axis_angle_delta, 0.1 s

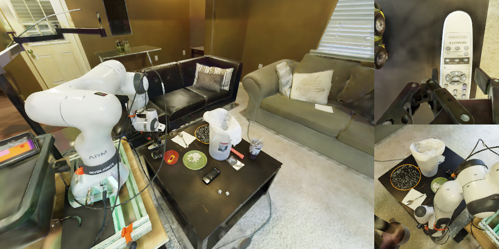R 332 456 21, 0 0 -100, -9 100 0, 56. Camera 87 -497 907, 40 70 -59, 86 -52 -3

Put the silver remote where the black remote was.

position: -0.4 -0.9 3.3; gripper: 6.4
